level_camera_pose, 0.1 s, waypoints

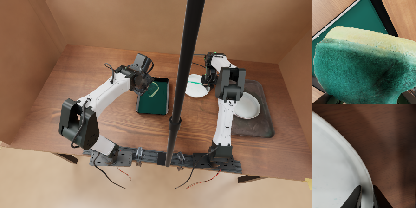R 356 844 623, 20 98 -9, 92 -22 -32, 12. L -35 673 514, 20 85 48, 58 -50 64, 48. Camera 870, 2 86 52, 100 -2 0
R589711406520598491592478468012 L491668378520585548558450564048

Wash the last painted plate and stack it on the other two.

R590706407520598492592478467000 L491668378520585548558450564044
